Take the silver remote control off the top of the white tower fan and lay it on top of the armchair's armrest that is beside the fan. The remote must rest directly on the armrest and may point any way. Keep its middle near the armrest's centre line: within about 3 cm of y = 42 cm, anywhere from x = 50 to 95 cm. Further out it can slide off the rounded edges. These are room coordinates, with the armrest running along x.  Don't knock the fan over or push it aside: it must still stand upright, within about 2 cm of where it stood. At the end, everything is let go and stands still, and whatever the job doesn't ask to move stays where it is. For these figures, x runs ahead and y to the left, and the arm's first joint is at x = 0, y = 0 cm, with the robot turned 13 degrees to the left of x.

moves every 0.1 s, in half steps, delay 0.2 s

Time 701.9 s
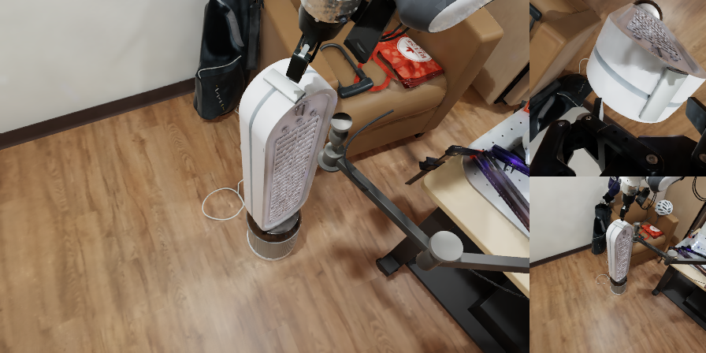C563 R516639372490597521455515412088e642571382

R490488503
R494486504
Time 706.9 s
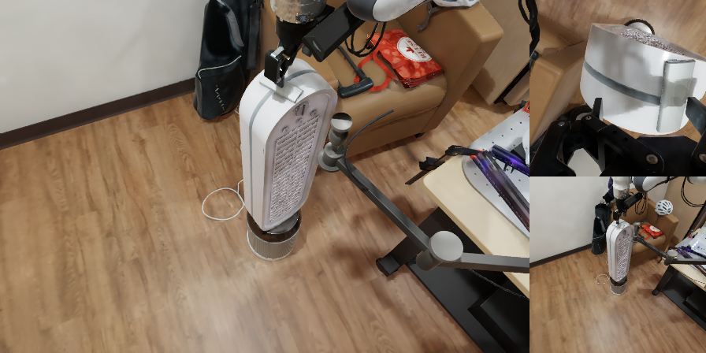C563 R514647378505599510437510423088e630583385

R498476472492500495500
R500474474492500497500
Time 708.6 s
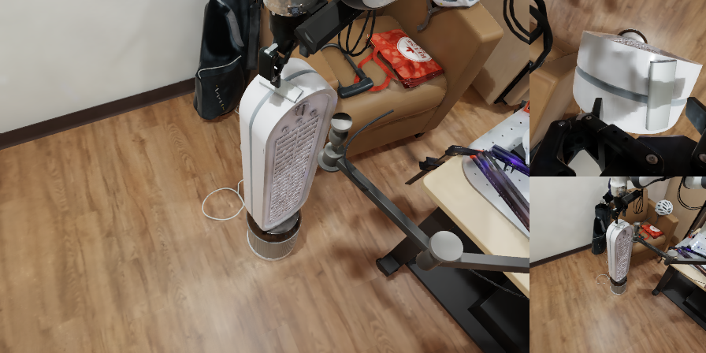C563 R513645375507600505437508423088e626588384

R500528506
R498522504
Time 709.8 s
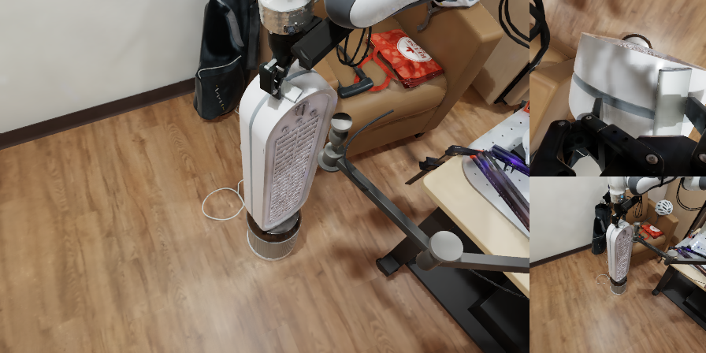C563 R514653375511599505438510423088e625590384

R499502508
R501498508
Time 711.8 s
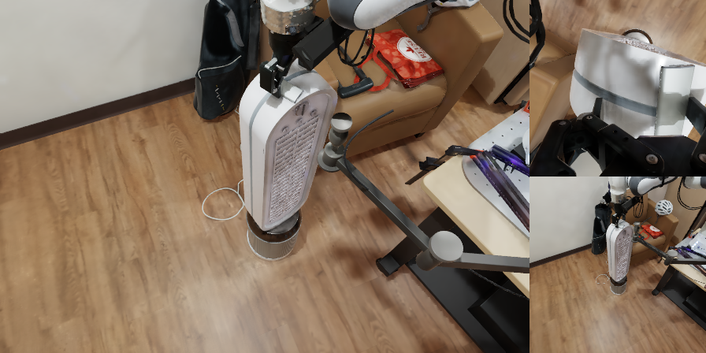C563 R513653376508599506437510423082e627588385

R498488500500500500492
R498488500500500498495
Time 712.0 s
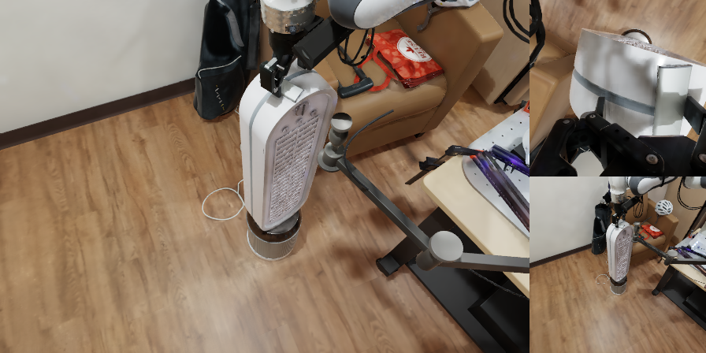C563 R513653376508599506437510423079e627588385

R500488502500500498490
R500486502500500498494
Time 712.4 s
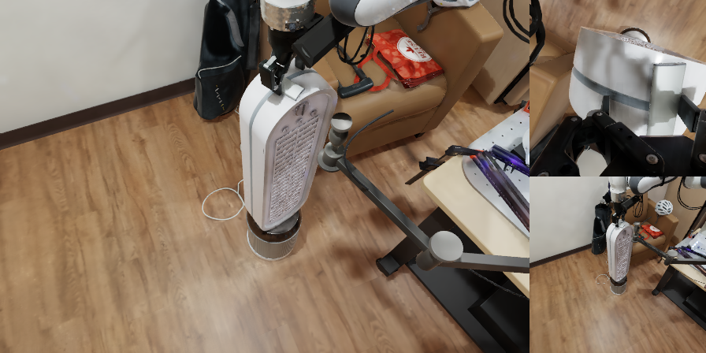C563 R512651376507600506437509423068e627588385

R504490500500498496485
R504492500500498496491
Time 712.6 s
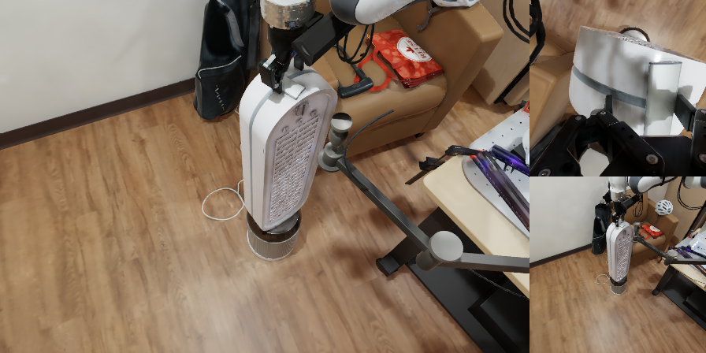C563 R512651376507600506437509423062e627588385

R506494498500498496483
R506494500502498494492
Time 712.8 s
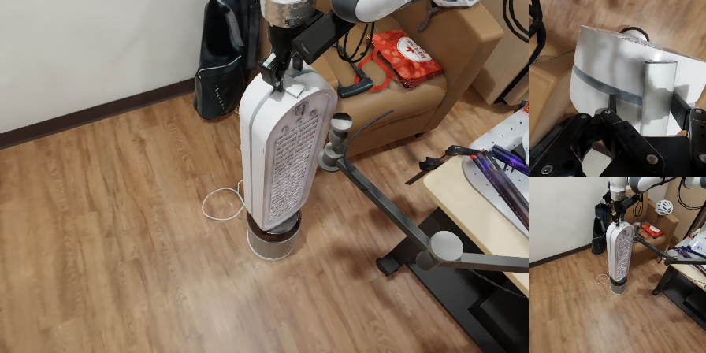C563 R512650376506600506437508423052e627588385

R506494500502498494483
R506494500502498494487
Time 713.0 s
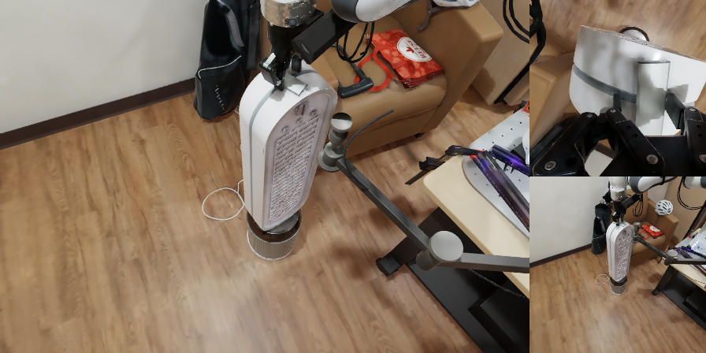C563 R512650376506600506437508423047e627588385

R502500500500498496491
hold
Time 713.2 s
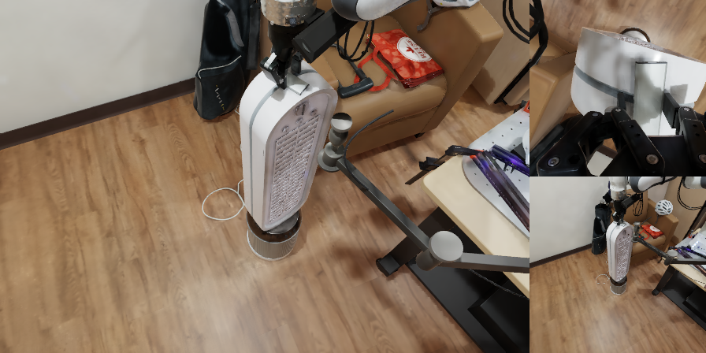C563 R513649376508600506437510423037e626588384

R496502500
hold
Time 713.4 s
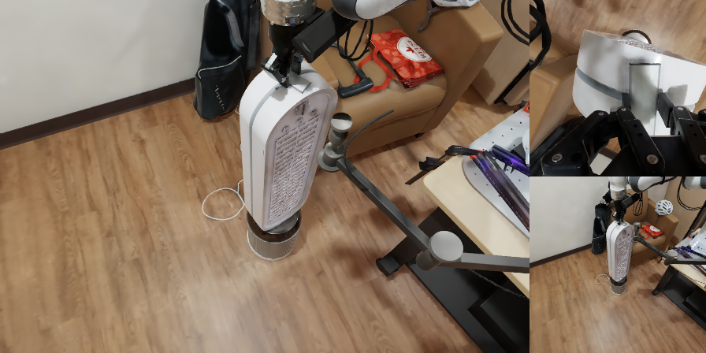C563 R513649376509599506437510423034e626589384

hold
hold
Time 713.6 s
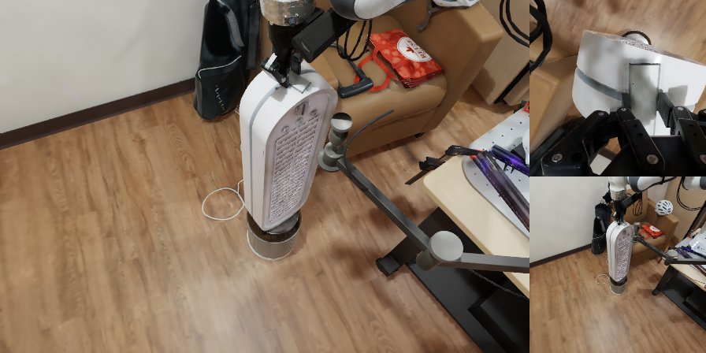C563 R513649376509599506437510423034e626590384

hold
hold
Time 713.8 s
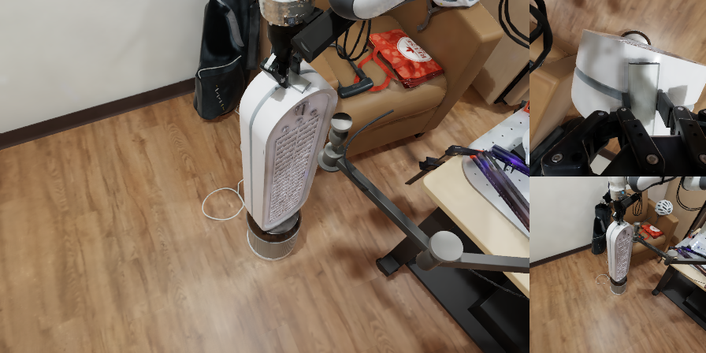C563 R513649376509599506437510423034e625590384

hold
hold
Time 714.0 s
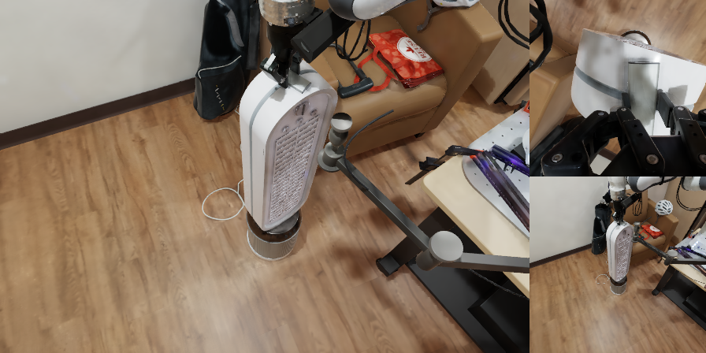C563 R513649376509599506438510422034e625590384

hold
R500502502498500504500
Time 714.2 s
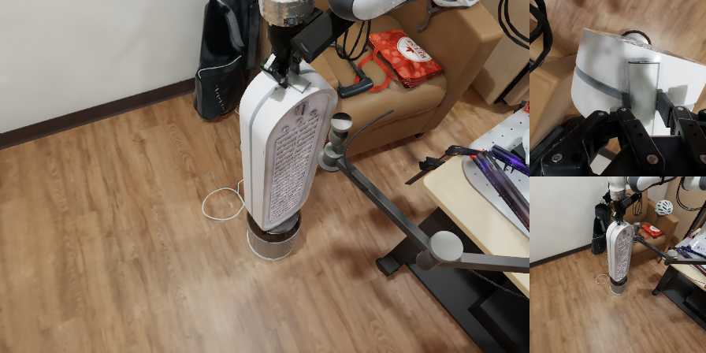C563 R513649376509599506438510422034e625590384

R500502502495500508500
R500504502495500508500
R506504502496500504500
R512502497496500502466
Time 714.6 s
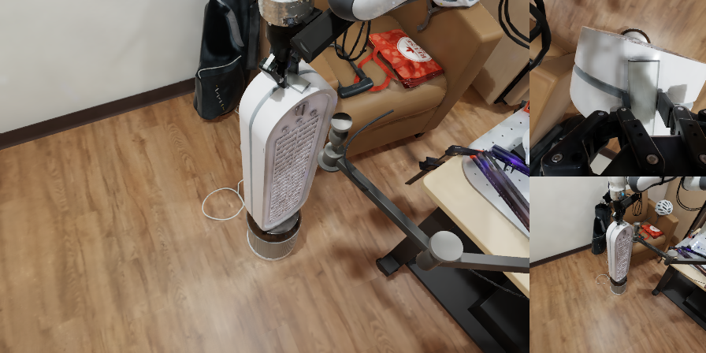C563 R511649376507600506438509422034e626589384

R512502495496500502466
R512502497496500500468
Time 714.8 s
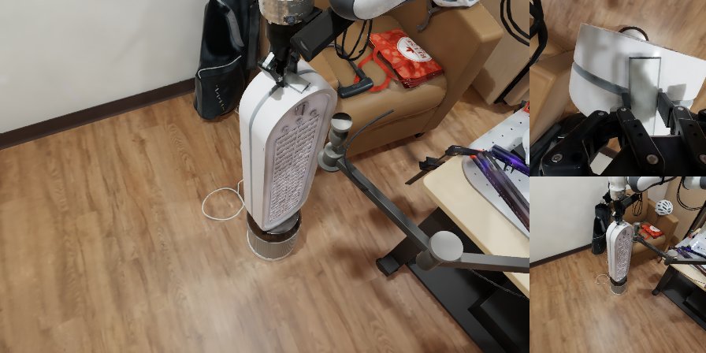C563 R511649376506600505438508422032e626589385

R514504497496500500469
R513504491498500498469
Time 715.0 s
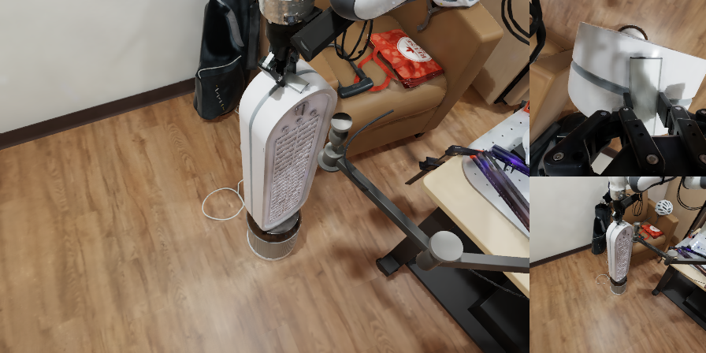C563 R511649377505600505437507422031e627588385

R511504487498500498469
R509504487
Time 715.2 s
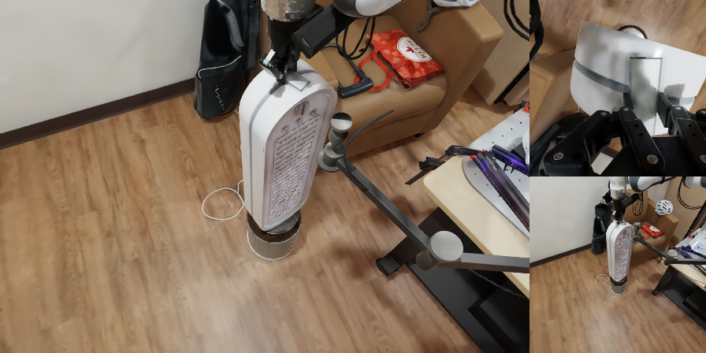C563 R511649377505600504437506423031e628587386

R505506490
R502504494
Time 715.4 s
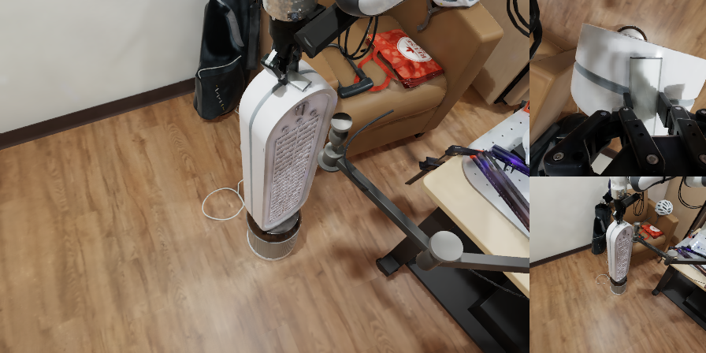C563 R513649376505600504438506422031e628586386

R500504498
R498492498
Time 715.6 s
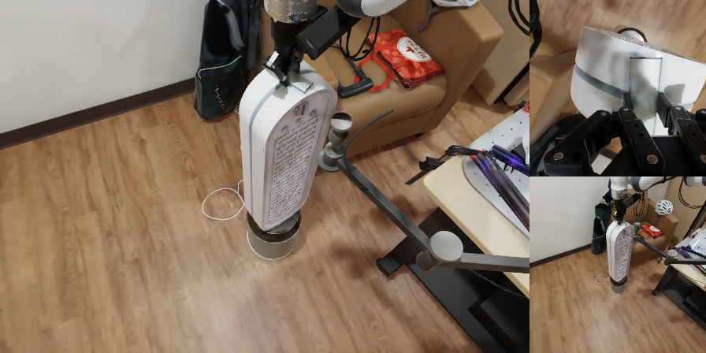C563 R513649376505600504438507422031e629586386

R498480498
R503458510
R508436525
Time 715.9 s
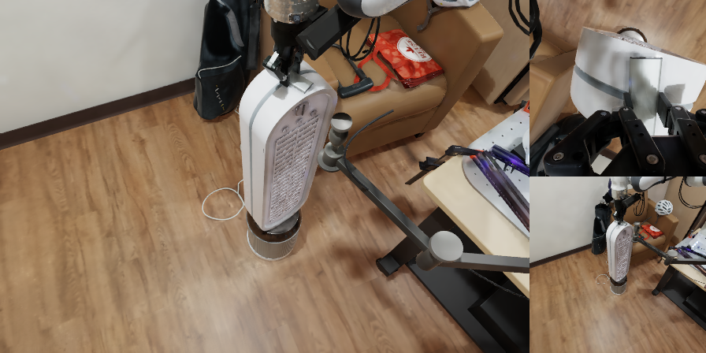C563 R513649376505600504438506422031e629586386

R508440527
R506452522
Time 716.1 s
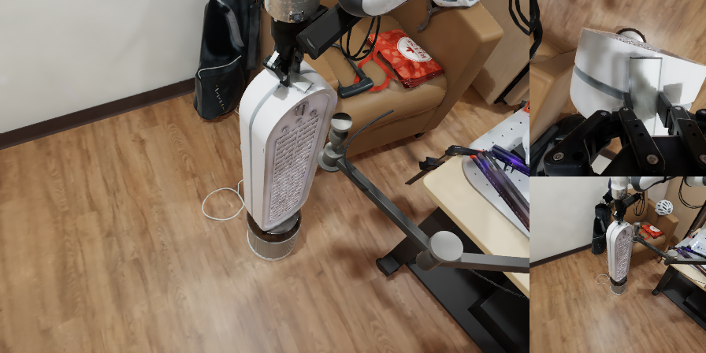C563 R513647376505600504437506422031e629585386

R503472512
R500484506
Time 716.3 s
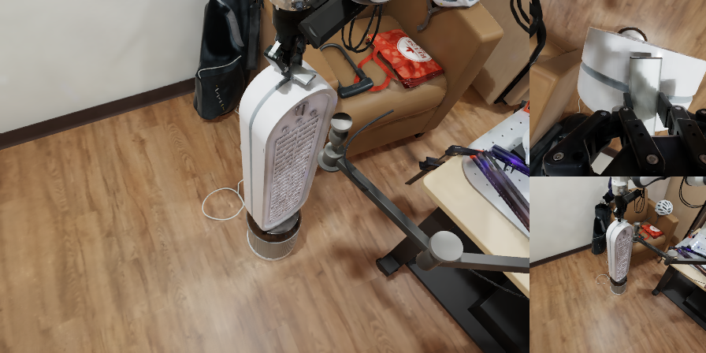C563 R514643378505600504436506423031e629584386

R500490504
R498490504
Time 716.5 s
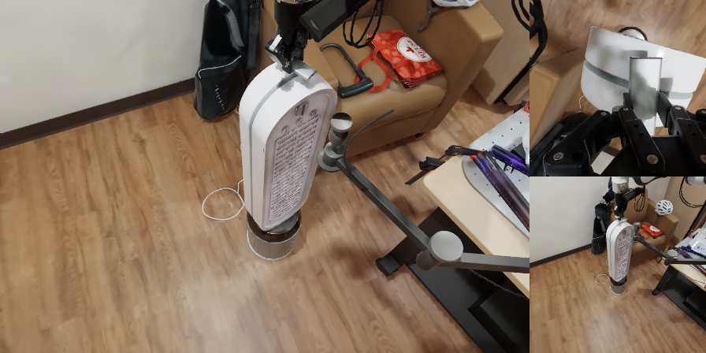C563 R514642378505600504436506423031e630584386

R496490504
R494494502
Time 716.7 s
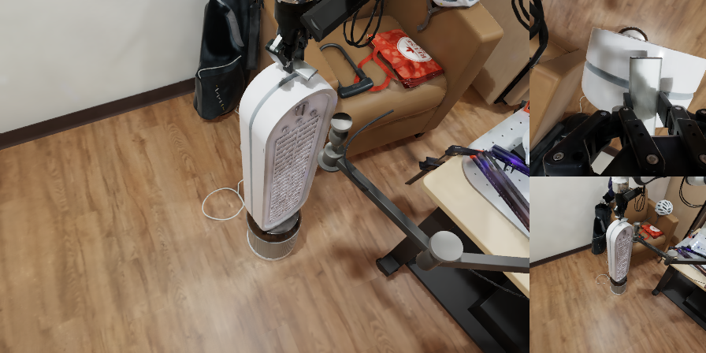C563 R515642379505600504436507423031e630584386

R492500499
R492504497
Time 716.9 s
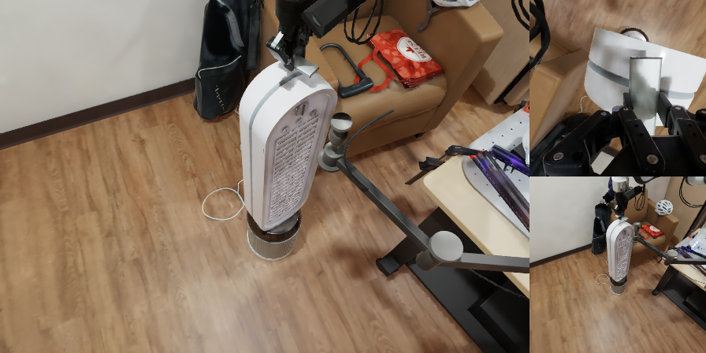C563 R515640379506600504437507423031e630584386

R494506496
R496504498
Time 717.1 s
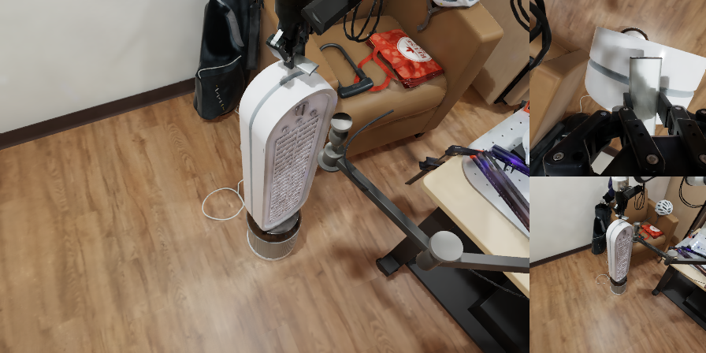C563 R514640379506600504437506423031e629585386

hold
R500498504
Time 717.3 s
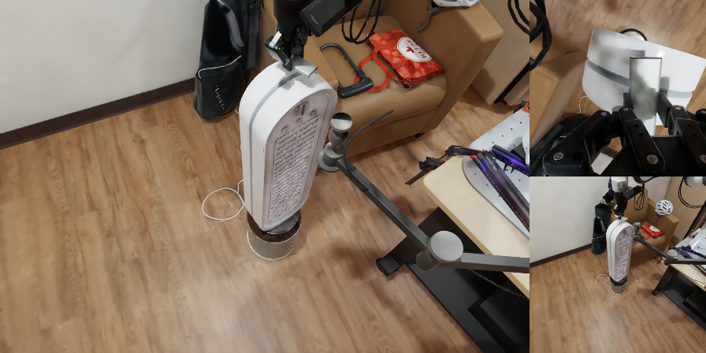C563 R514641378506600503437506422031e628586386

R502496504
R502498504
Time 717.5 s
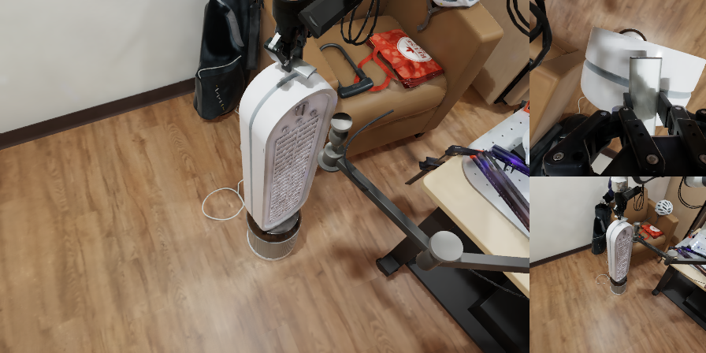C563 R514641378506600503437506422031e628586386

R502498504
R502498504
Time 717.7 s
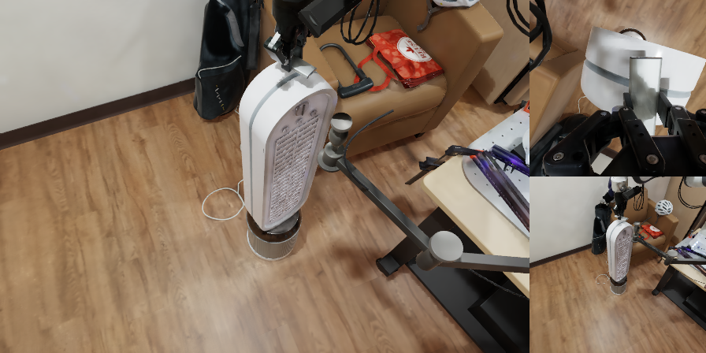C563 R514641379506600503437506423031e628586386

R502498504
R502498504
R502498504
R510498527
R518496551
R526500578502504500490
R536504595502506500490
R540508601500508502490
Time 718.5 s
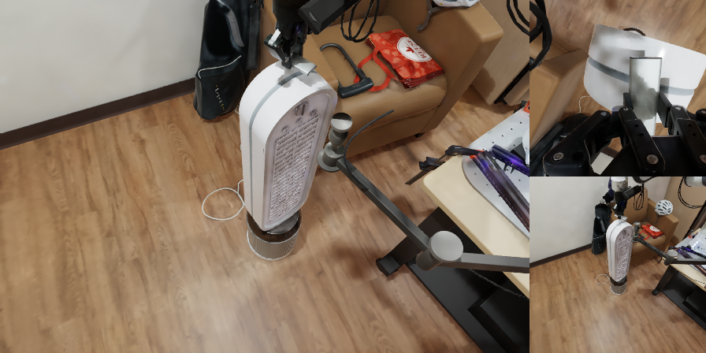C563 R514641383506600503437506423031e629585387

R532508570500506504490
R531514564498508504490
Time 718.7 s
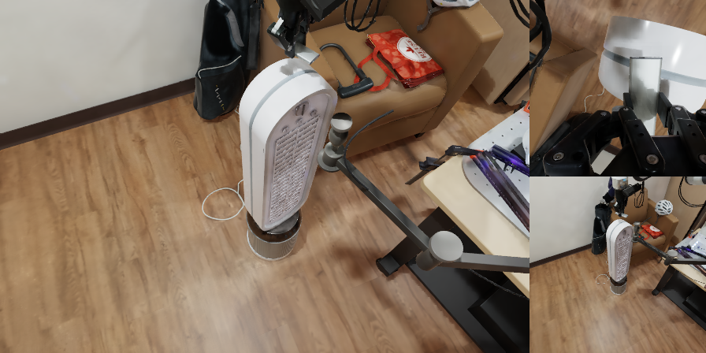C563 R516641391507600504435508424031e631583390

R533520560498508504490
R534526570496510504490
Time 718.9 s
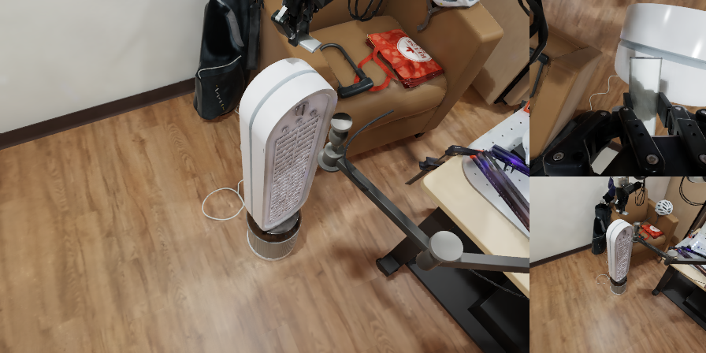C563 R518641397507600505434508426031e633581393

R528524554496508504490
R529528558496508504490
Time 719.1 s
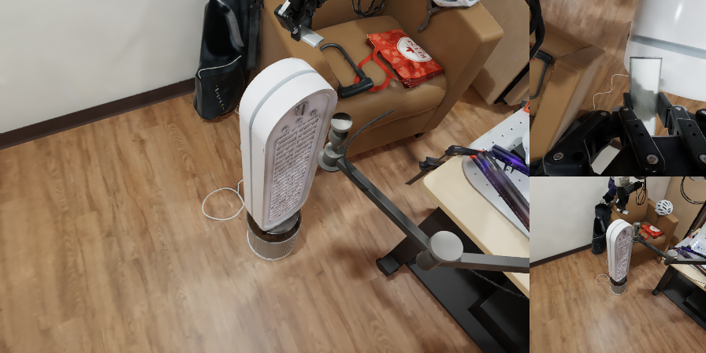C563 R520642402507600505432508427031e635580394

R531532560496510504490
R534538568496510504490
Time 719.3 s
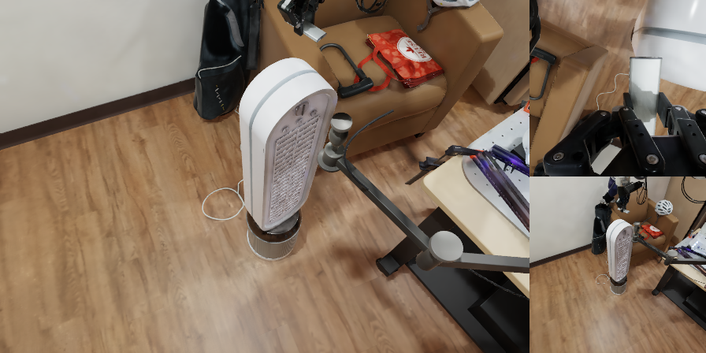C563 R522644408507600505430508429031e637579396

R526530550496508504490
R526536552496508506490
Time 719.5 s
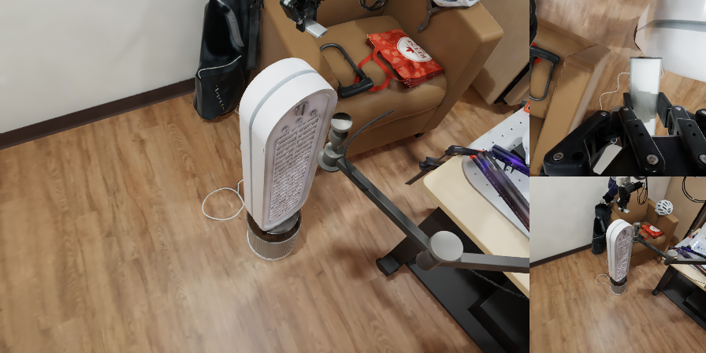C563 R523647413507600505428508431031e638578398

R526540554496510506490
R531546562496510506490
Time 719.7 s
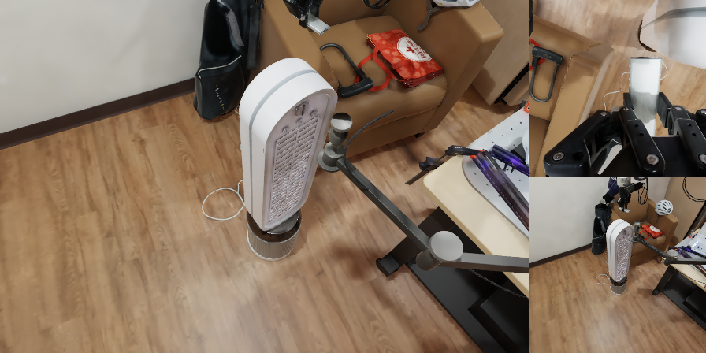C563 R525649418507600504427508432031e640577400

R526536546496508506490
R526542548496508506490
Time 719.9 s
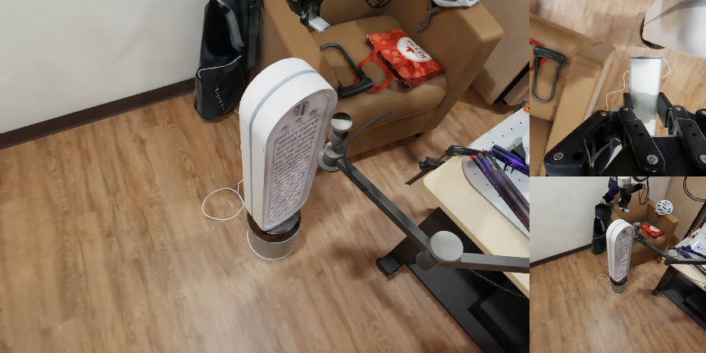C563 R527652423507600504425508434031e641577401

R526546548496510506490
R526554554496510506490
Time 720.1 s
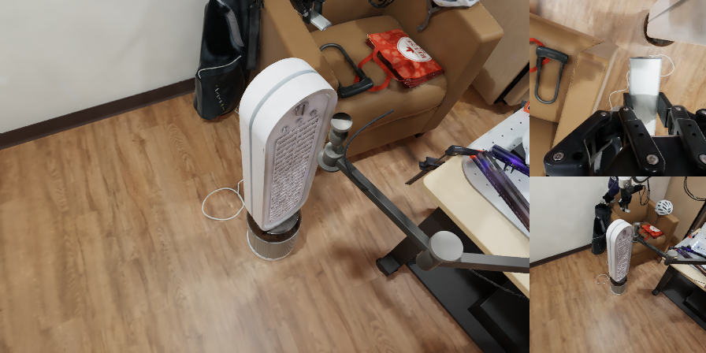C563 R528655428506600504424507435031e642577403

R523542540494508506490
R521548540494510506490
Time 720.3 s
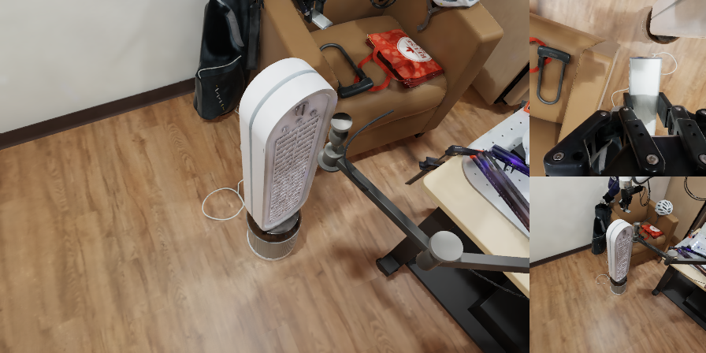C563 R530658432506600504422508437031e642577404

R519552543494510506490
R520564549496512506490
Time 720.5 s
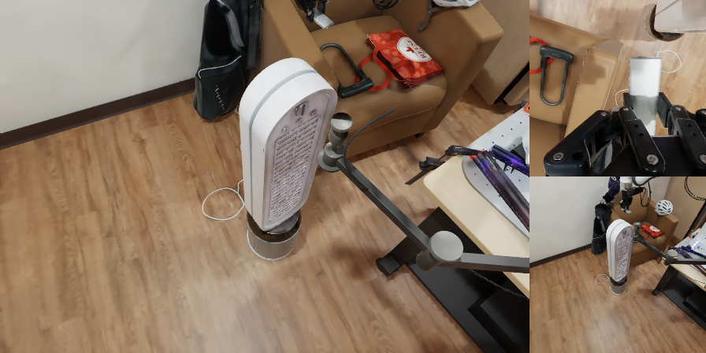C563 R532662436506600504421507439031e643577405

R515552535496510506490
R513560537494510506490
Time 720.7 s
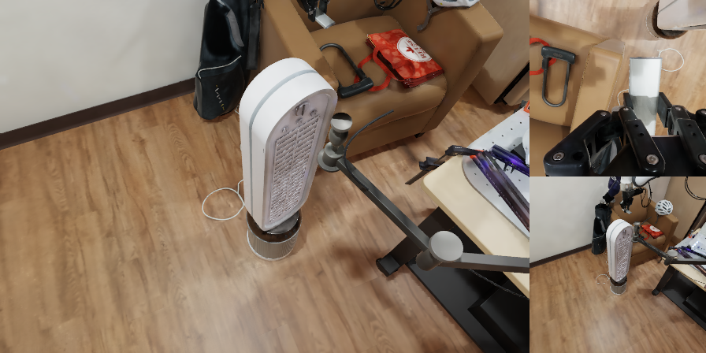C563 R534665440506600504420507441031e644577407

R509566537495510508490
R510576545495512508490
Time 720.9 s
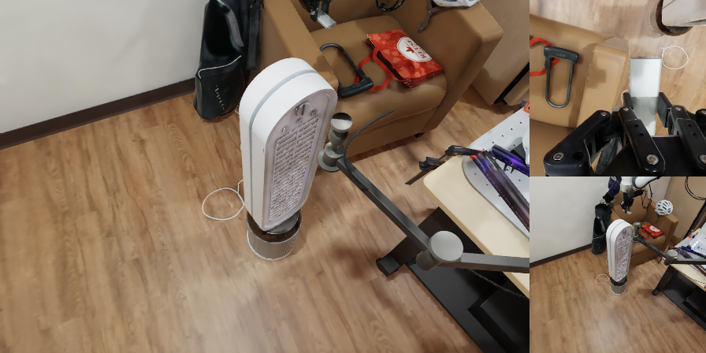C563 R535669444506600504419507443031e644577408

R507564534495510508490
R507568534494512506490
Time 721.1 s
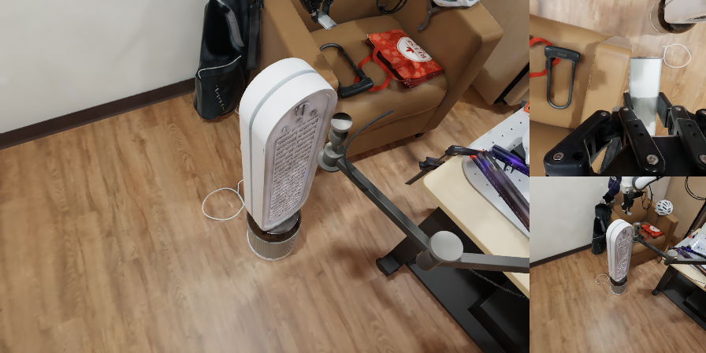C563 R536673448506600504417507444031e644578410

R507572534494512506490
R507580538497514508490
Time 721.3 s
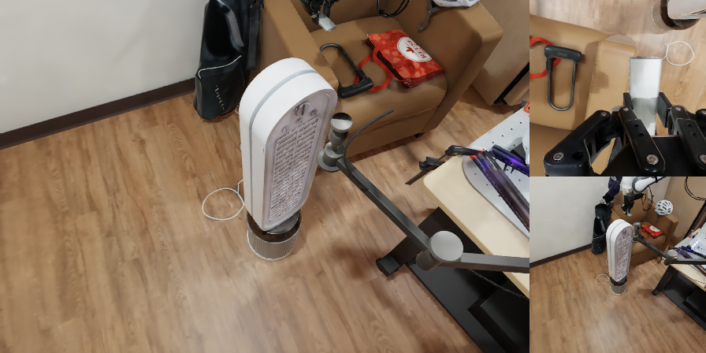C563 R538678451506600503416506446031e644580411

R502566528497512508490
R504570528497512508490
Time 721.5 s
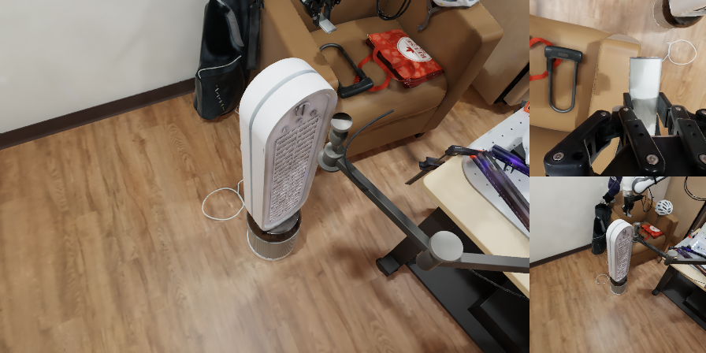C563 R539682454506600503415506448031e643581413

R504574530496514506490
R505584534498516506490
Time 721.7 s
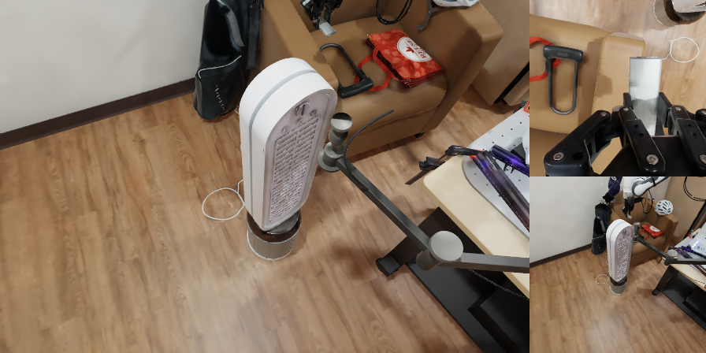C563 R540687457505600502414505449031e643583415

R502570526498514506490
R500576524498514506490
